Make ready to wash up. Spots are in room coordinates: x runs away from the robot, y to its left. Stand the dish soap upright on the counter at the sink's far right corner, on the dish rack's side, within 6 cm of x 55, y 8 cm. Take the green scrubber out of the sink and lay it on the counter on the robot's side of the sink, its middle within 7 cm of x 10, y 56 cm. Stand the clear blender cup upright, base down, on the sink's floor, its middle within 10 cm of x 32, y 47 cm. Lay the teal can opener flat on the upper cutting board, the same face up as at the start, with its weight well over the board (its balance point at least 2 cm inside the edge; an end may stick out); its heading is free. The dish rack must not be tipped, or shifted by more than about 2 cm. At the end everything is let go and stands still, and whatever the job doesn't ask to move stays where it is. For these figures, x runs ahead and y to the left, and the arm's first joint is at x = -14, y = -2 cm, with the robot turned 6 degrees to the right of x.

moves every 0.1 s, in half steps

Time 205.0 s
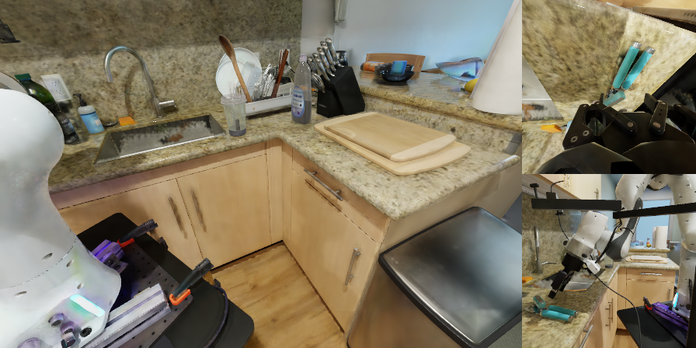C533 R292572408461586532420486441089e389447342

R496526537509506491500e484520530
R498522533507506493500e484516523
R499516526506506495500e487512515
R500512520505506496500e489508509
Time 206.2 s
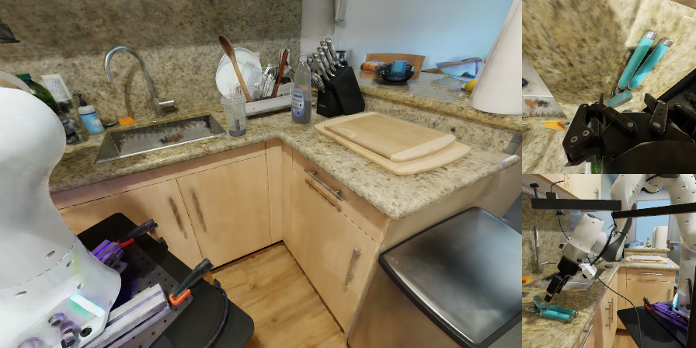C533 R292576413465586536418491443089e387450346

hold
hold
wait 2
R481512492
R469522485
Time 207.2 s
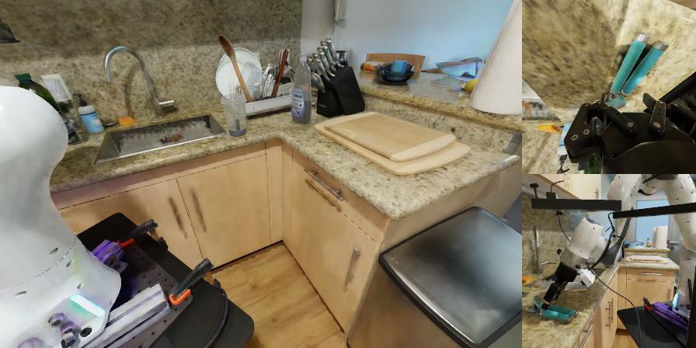C533 R287580410465586536419492442084e383453348

R486528500
R487520501
R490518500
R493516500
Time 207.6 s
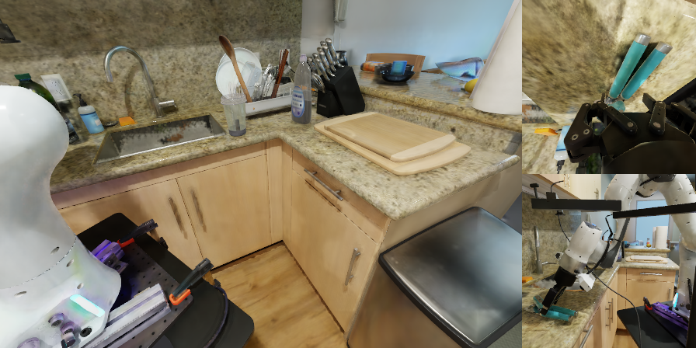C533 R285584410466587536419492442084e380455351

R496518499
R497520500
R497514500499500502487
R497508500499500502487
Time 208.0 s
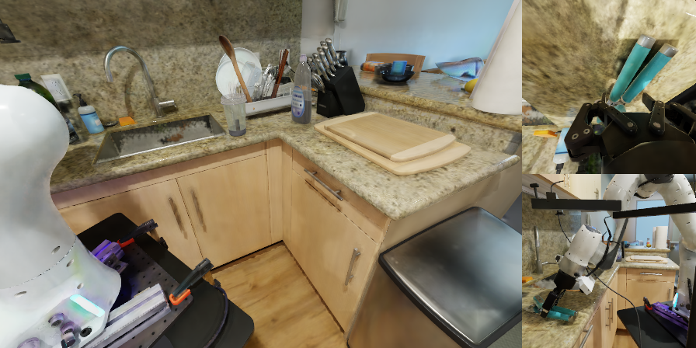C533 R285586410466587537419492443077e379456352

R496502499499500502489
R497500498
R497500498
hold
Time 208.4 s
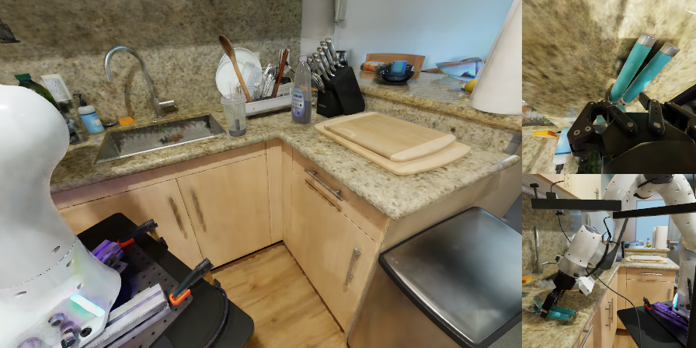C533 R285587410466586537418492443071e379457352

hold
hold
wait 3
R500498497500498500460
R498498499500498500460
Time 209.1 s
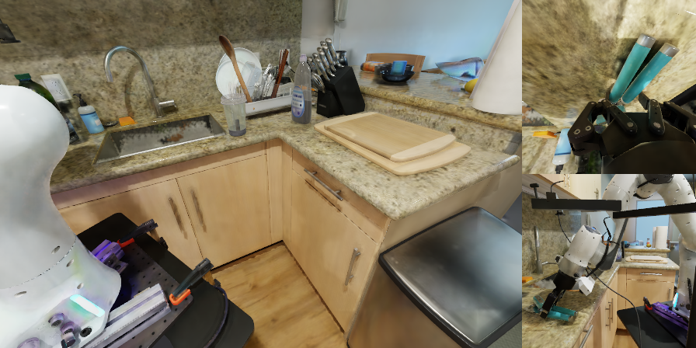C533 R285587410465586536419491443063e379457352

R498498499500498500460
R500500497500500500460
R501500498500500500460
R501500498500500500460
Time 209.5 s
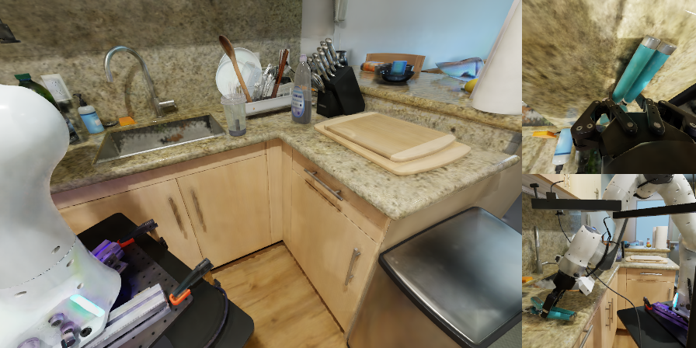C533 R285587410465586536419491442056e379457352

R501500498500500500460
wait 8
R506474499
R510450500
R539432503
R570416506
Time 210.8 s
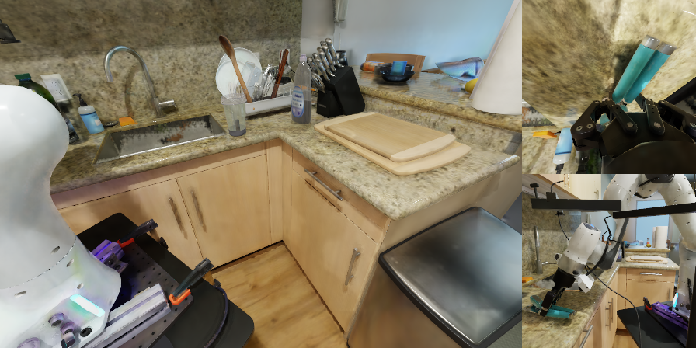C533 R285583410464587535418490443056e381455351

R583424505
R581438504
R567454499
R551464494
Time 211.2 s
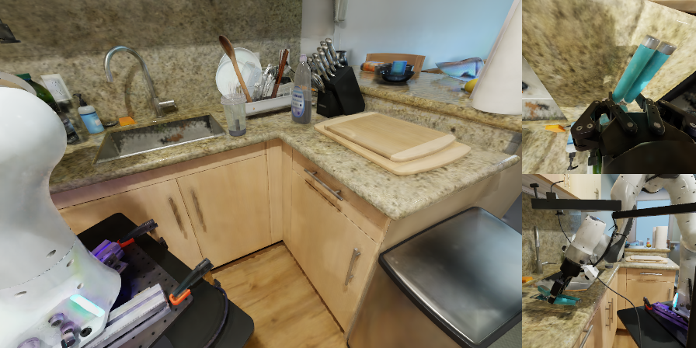C533 R294577411465586536418490443056e387450346

R538468495
R532470496
R530470499
R532470500
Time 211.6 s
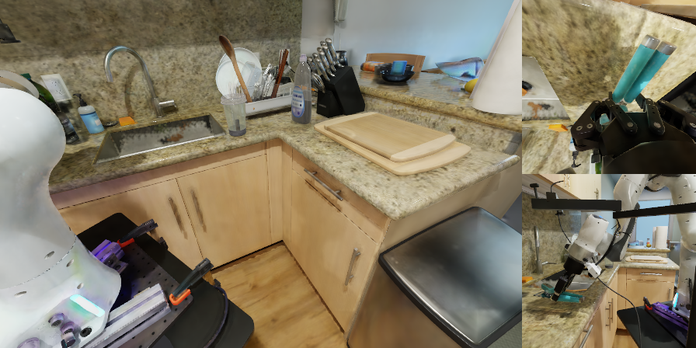C533 R297576411465587535418490443056e389448344

R529470501
R523472502
R519476501
R513478502
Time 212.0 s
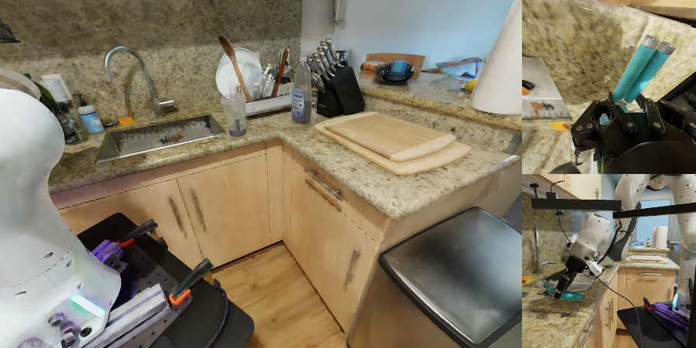C533 R299575411465587535418490443056e390447342

R512478501
R510478503
R510480503
R509486501
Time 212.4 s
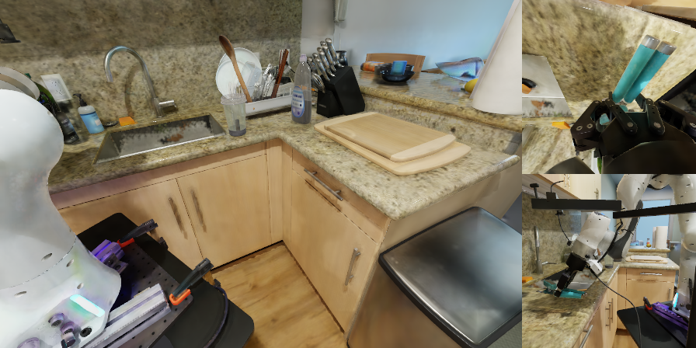C533 R300573411465586536419491443056e390446341

R506494499
R503498500
R497502500
R496502502
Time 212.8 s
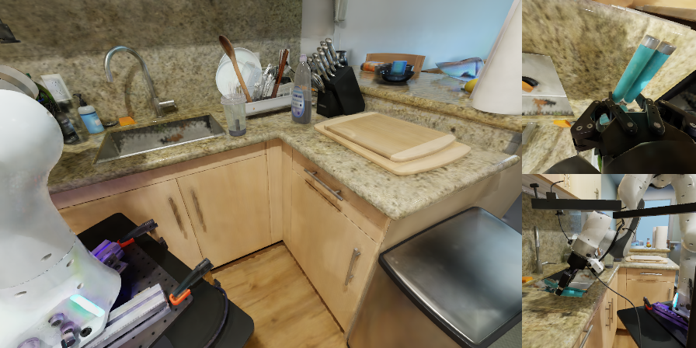C533 R301572411465586537419492442056e391446339

R496502502
R496502502
R496502502
R496502502
R496502502
R496502502
R496504502
R514500525501504498490e504502505
R566488584505520496490e512498504
R650468666509542491490e528494498
R638470650510538490490e527494497
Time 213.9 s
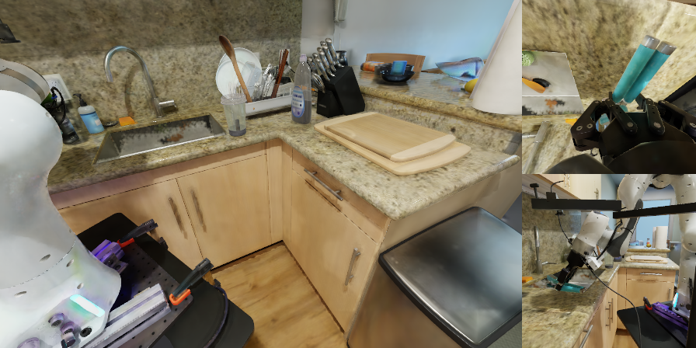C533 R311570423470586541413493451056e393445340

R724448696513554485490e538488488
R667458631509540487490e524488483
R770430668510562483490e536484470
R704444614508548486490e525486471
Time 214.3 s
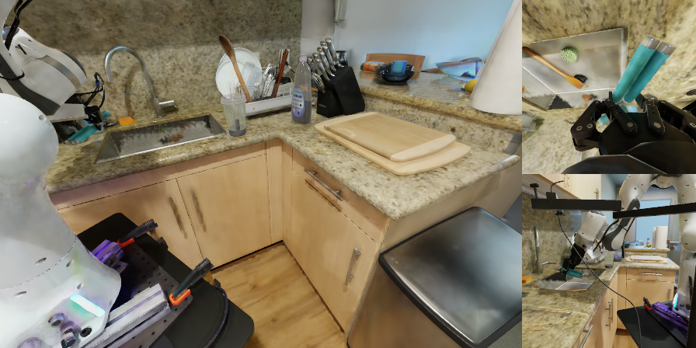C533 R342564448486585551403499475056e399445339

R827412637507570483490e541480460
R744432588505552486490e529484467
R867402585502574487490e541482453
R767426546500556490490e527486463
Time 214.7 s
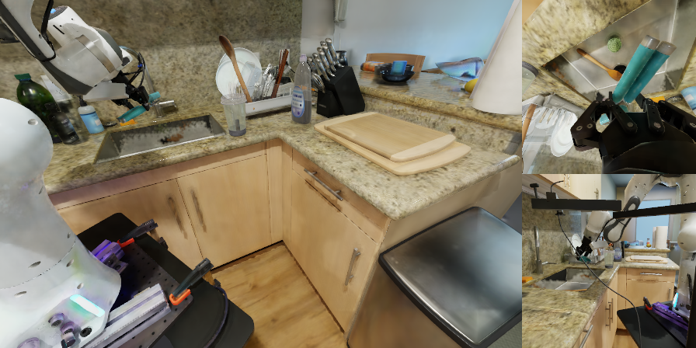C533 R387553466507584554400504507056e405443335

R879396517499576492490e537482448
R769424495499556494490e523486457
R863398449498574499490e531484443
R754426448497552500490e517488456
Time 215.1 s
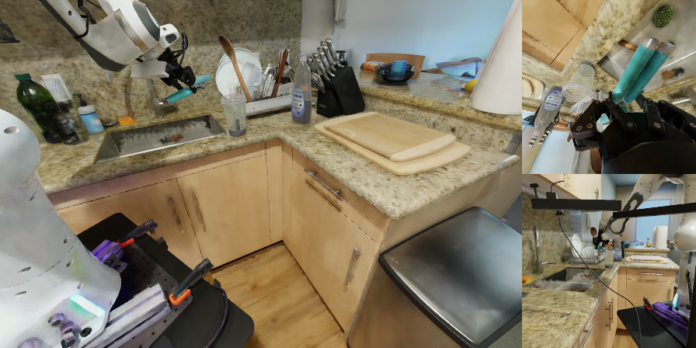C533 R437540466526583550409504540056e410441330

R828404395497568505490e523486443
R724430414497548505490e514490456
R774414364499560512490e518490444
R680440395499542509490e510492458
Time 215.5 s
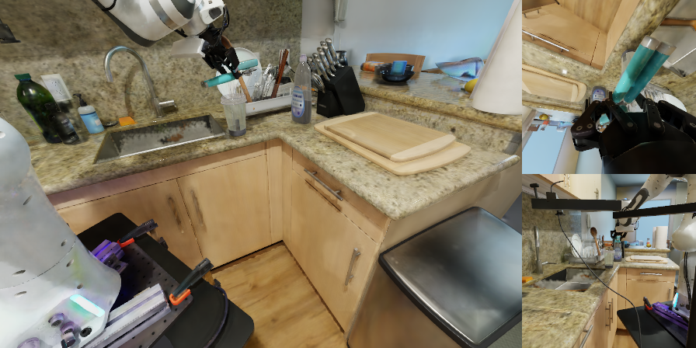C533 R480528452537583541424501565056e413439323

R712430351500550514490e513492448
R705428329503552517490e511492444
R647446366502538514490e507494456
R625448373503534512490e505496459
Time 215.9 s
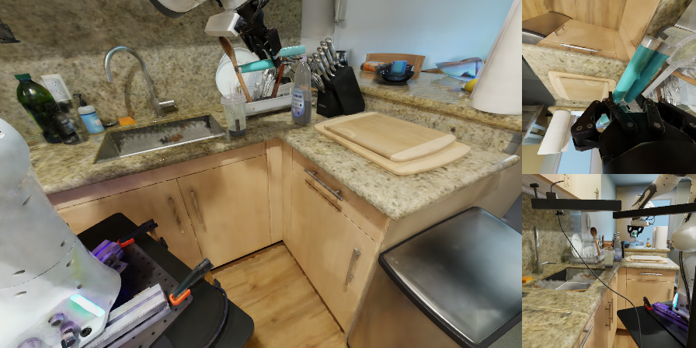C533 R511519429541585535443494582056e415438316

R573466412502522511490e501496471
R537482445500514510490e500498483
R514490473497506508490
R497498490497502505490
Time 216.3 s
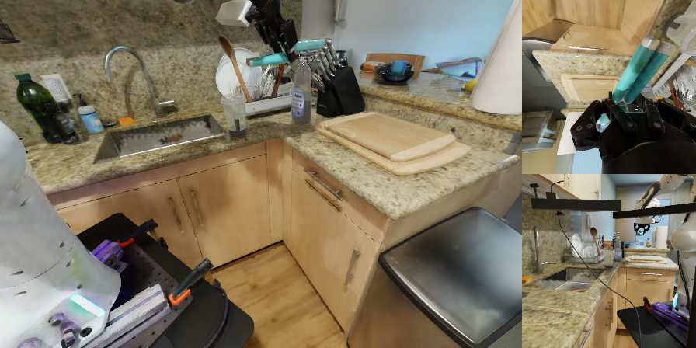C533 R519516421541585533449491586056e416438313

R494498498
R494498498
R494498498
R494498498
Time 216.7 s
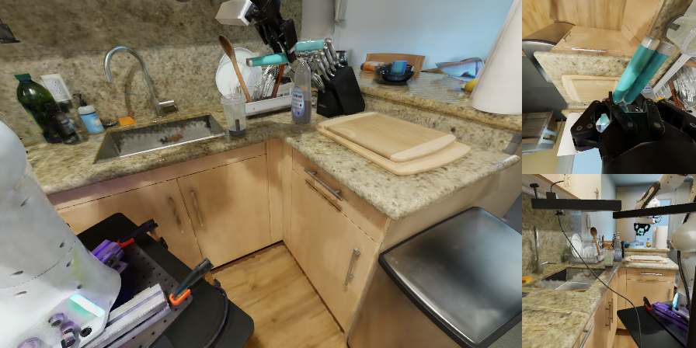C533 R519516420540586532450491586056e416438313

R496498499
hold
hold
hold
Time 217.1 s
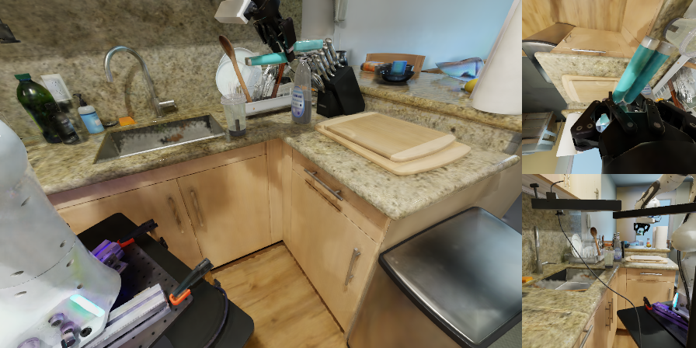C533 R518515421539586532449491586056e415438313

hold
hold
R520514500
R540528502500502500490
R563544505
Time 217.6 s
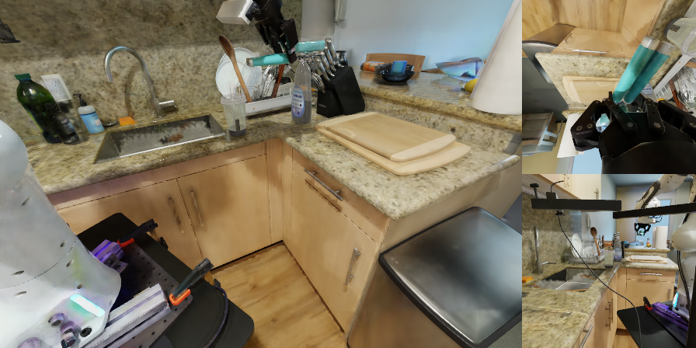C533 R520517419539587531450491586056e416438314

R581558514500504497490
R594564520
R600568525501504496490
R603568524
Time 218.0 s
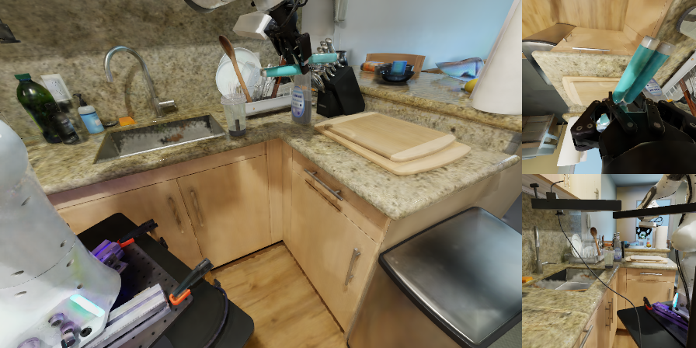C533 R529525420538587531451491587056e421440321

R608568521501504496490
R587550516501504496490
R588552514499504494490
R590552515501504496490
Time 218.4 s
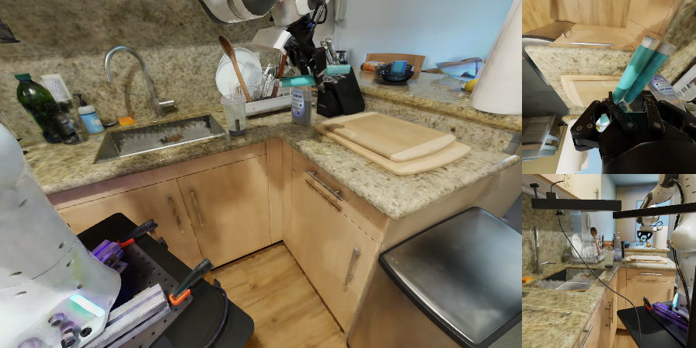C533 R539532421538587530453491588056e427444331

R597558515502504494490
R584550513502504494490
R586556514501504496490
R589560517
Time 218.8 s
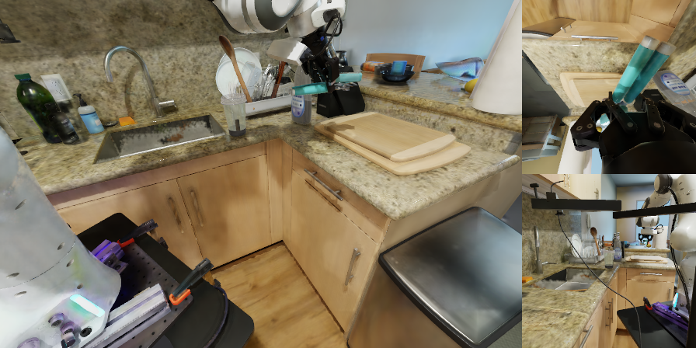C533 R549538422539587529454491589056e432448337

R596564517502504497490
R582554512
R587560513501504496490
R590562512501504496490
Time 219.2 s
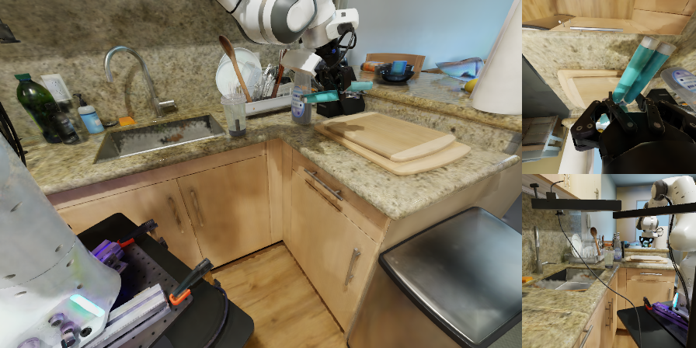C533 R558544423540587528455492589056e439454343

R598566514502504497490
R583556510
R586562510
R589564509502504497490
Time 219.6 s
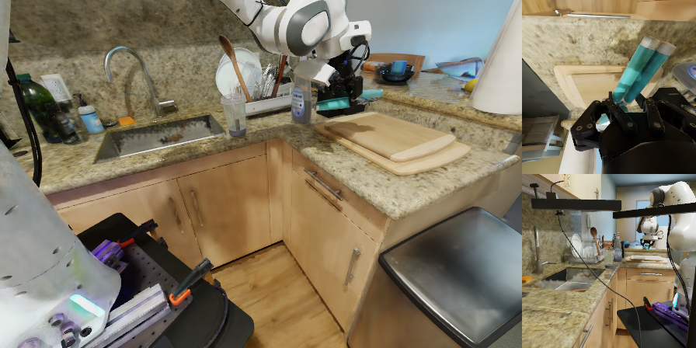C533 R568551424541587527456492590056e446461347

R596570510504504498490
R580560508
R583564508503504500490
R587568508
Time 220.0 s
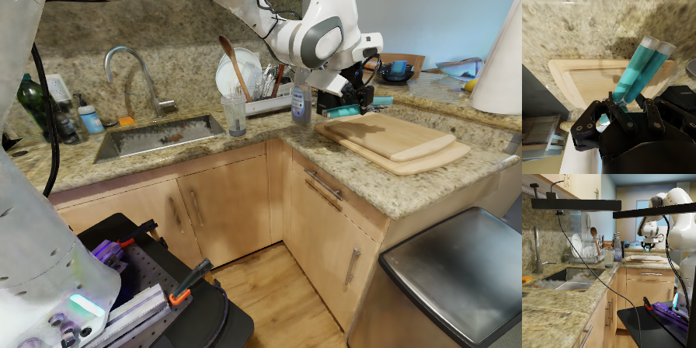C533 R577557425542587527458493590056e453469351

R595572509503506500490
R577562506
R581568504
R578568504
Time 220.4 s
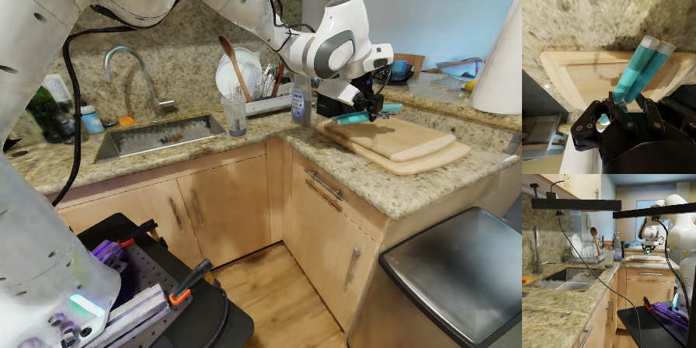C533 R586564426543587526458494591056e459479353

R574564503503504502490
R570564501504504501490
R564560499506504502490
R553552498506504502490
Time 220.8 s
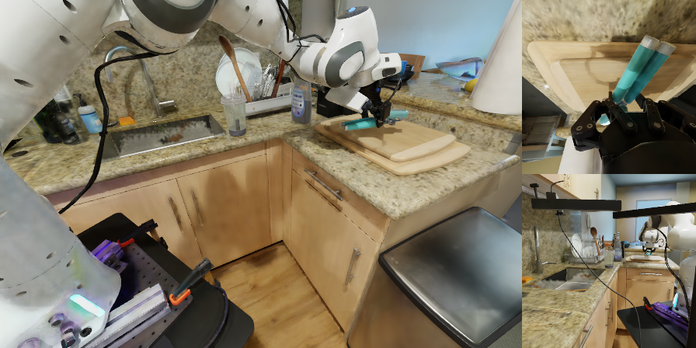C533 R593569426543587525458494591056e464488354

R547548496506504502490
R542542496506504502490
R536540494506504502490
R530536492503504502490
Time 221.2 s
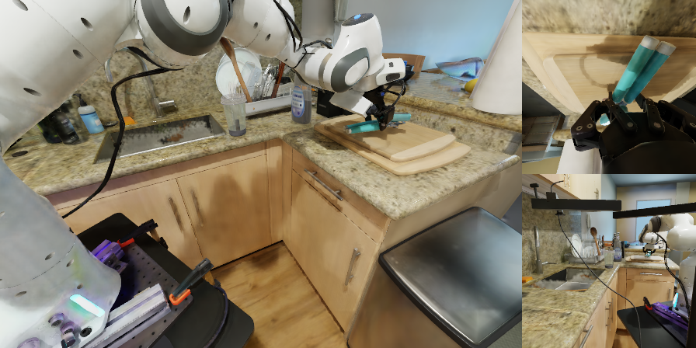C533 R597573428543586526458494591056e467495354

R530536489503504502490
R530536489503506502490
R532538486504506501490
R530538485506506502490
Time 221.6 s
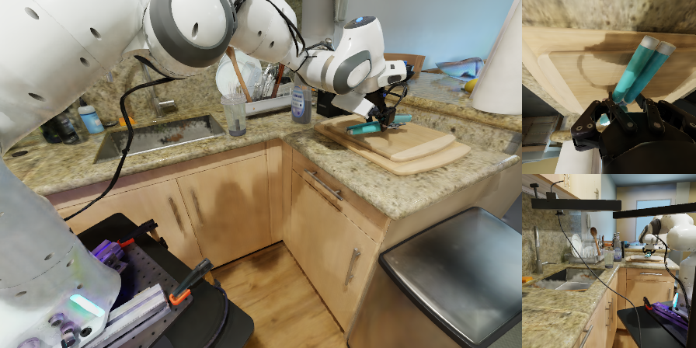C533 R598574428543587526458494590056e469499354

R527536483506506502490
R524532483505506503490
R519526484505506503490
R518524486505506503490
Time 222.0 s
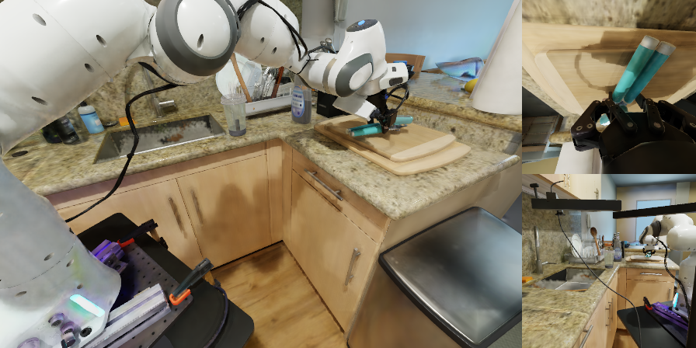C533 R600575428543586526458494590056e470502353

R516524484505506503490
R516526482505506503490
R514524483503506502490
R511516488502506501490
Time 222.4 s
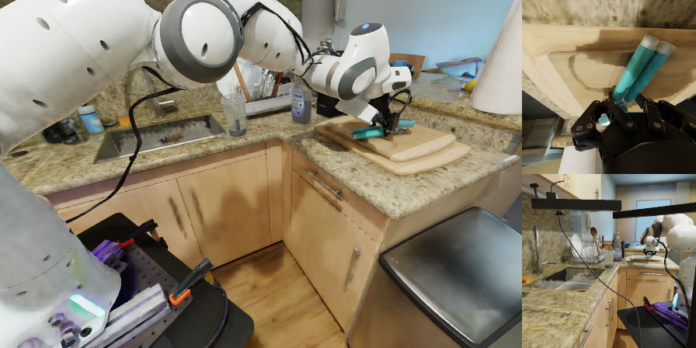C533 R601578426542587527459492591056e471504352

R505506496
R499498504
R497498505
R496498502
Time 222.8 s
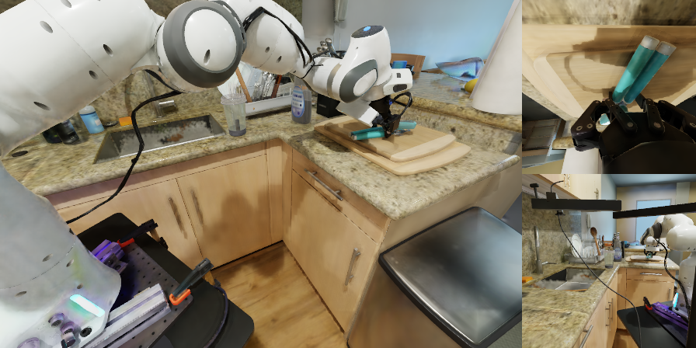C533 R602578426542586527460491591056e472505352

hold
hold
hold
hold
R501500496
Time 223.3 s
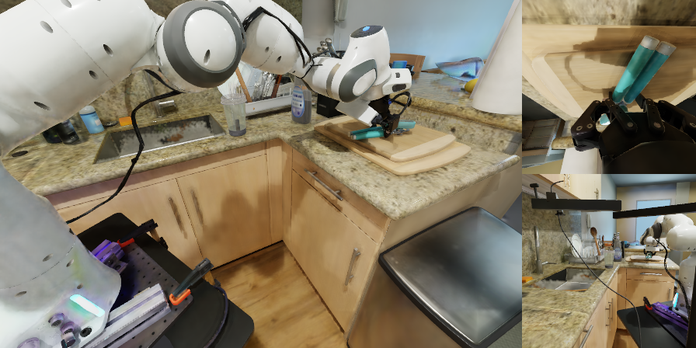C533 R601578427542586527460491591056e472505352

R501500496
R501500496
R501500496
hold
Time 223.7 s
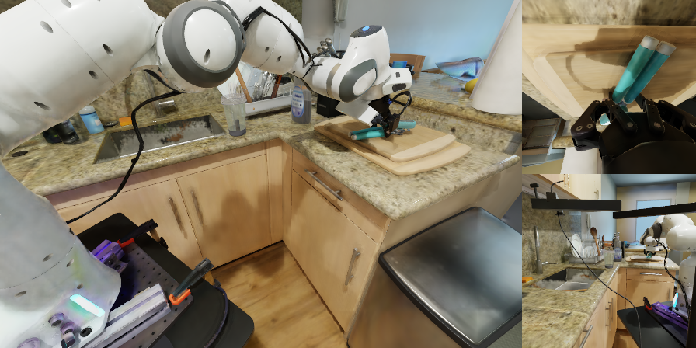C533 R602578427543586526460492591056e472505352

hold
hold
hold
hold
R498500499502500501517
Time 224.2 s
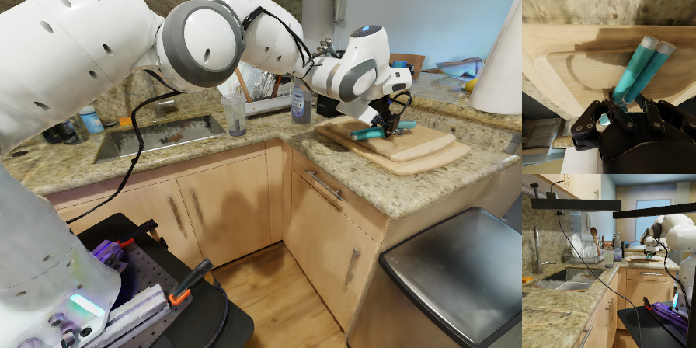C533 R602578426543587526460492591056e471505352

R498500499502500501517
R498498499502500501517
R498498499502500501511
hold
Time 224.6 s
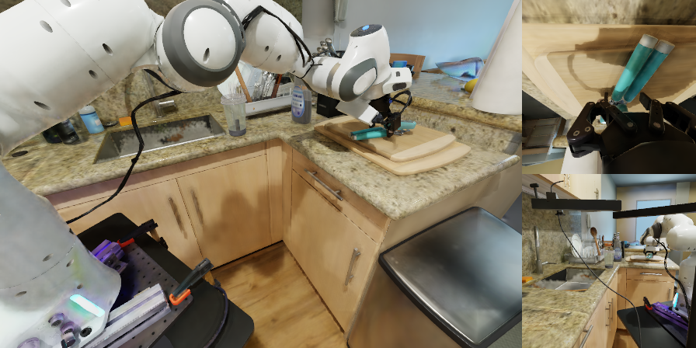C533 R602578427543586526460492591073e471505352

R498504499
R497504498
R498504499
hold
hold
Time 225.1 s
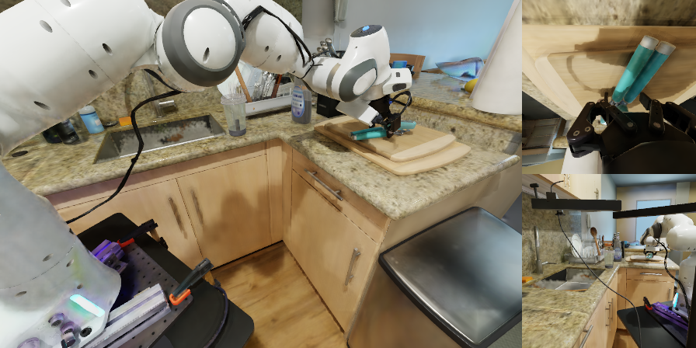C533 R602578426543587526461492592073e471504352

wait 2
R496470502
R494440501
R480406490
R462382480
